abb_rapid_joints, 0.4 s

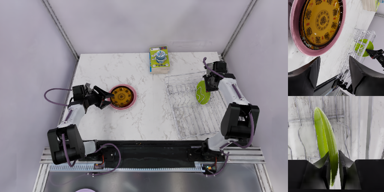R joints -7 92 69 -39 1 -13, 362 -354 112, 48 -6 -87, 7 -99 11, 11. L joints 13 73 38 -14 40 -49, 305 241 116, 62 -52 -59, 41 -43 81, 55. Camera -159 11 955, 49 3 -87, 0 -100 -3
T_ROB_R: MoveAbsJ [-7.5,91.6,69.1,-38.9,0.8,-12.6], vmax, fine, tool0;
T_ROB_R: g_MoveTo 10.9;
T_ROB_L: MoveAbsJ [13.0,73.1,37.7,-14.2,39.9,-48.5], vmax, fine, tool0;
T_ROB_L: g_MoveTo 54.8;

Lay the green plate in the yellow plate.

T_ROB_R: MoveAbsJ [-7.8,91.7,73.4,-43.6,0.7,-12.8], vmax, fine, tool0;
T_ROB_R: g_MoveTo 0.0;
T_ROB_L: MoveAbsJ [9.7,65.4,35.3,-10.0,48.6,-66.1], vmax, fine, tool0;
T_ROB_L: g_MoveTo 55.9;
